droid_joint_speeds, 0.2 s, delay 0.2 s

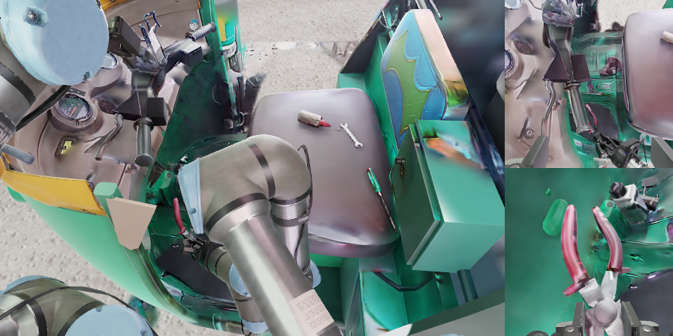R joints 125 -12 113 -249 -79 36, 402 270 -74, 59 62 -51, 30 -76 -58, 35. L joints 72 -127 110 -101 -80 -16, 372 300 537, 50 1 -87, 0 -100 -1, 87. Camera -122 1 840, 67 10 -74, 9 -99 -5

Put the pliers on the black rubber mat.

[0.06, 0.26, -0.34, 0.29, -0.30, -0.12, 1.00, 0.00, 0.00, 0.00, 0.00, 0.00, 0.00, 0.00]
